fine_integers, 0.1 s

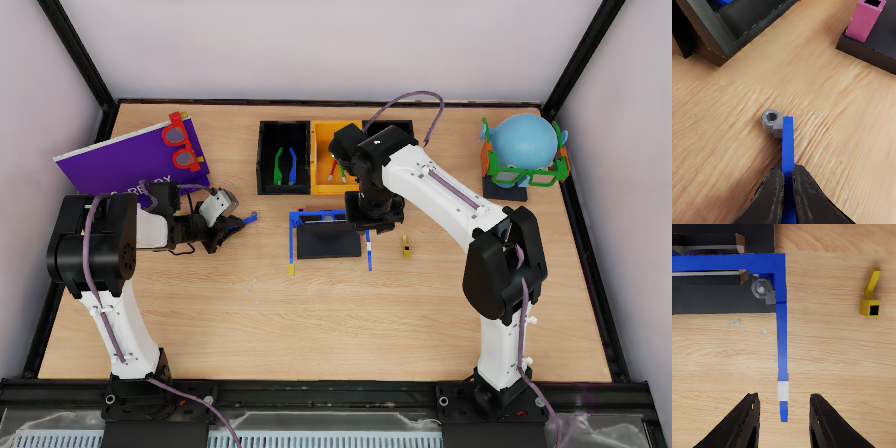R 297 -81 144, 2 0 -100, 6 -100 0, 26. L 379 199 16, 42 -72 -56, -83 -55 9, 6. Camera -164 -6 964, 50 -1 -87, 0 -100 1
29673,-8111,14438,-31385,-932,-240,2618,37911,19919,1640,21376,-10786,10711,574

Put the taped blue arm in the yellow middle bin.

29652,-8040,11917,-31459,-1072,-459,2598,37036,19904,7394,21068,-11070,11388,0
